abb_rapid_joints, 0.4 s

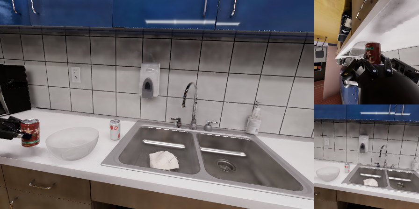R joints 56 26 -10 -122 -62 112 144, 489 220 107, 50 -71 -50, 83 56 3, 58. Camera 27 -340 384, 97 11 -23, 13 -99 6
MoveAbsJ [55.7,25.6,-9.9,-122.3,-61.5,111.7,144.3], vmax, fine, tool0;
g_MoveTo 57.7;

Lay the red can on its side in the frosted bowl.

MoveAbsJ [55.2,22.7,-9.6,-123.5,-60.0,111.2,141.0], vmax, fine, tool0;
g_MoveTo 17.9;
